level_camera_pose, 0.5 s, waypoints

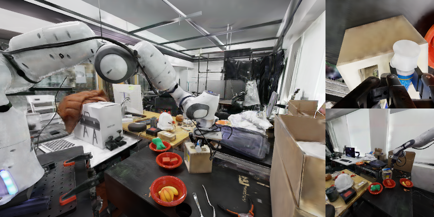R 210 383 715, -6 96 26, -98 -10 16, 24. Camera 558, 0 20 98, 100 0 0
R552596429494596526402490516024

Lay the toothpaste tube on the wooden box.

R555598430498596528402493516000
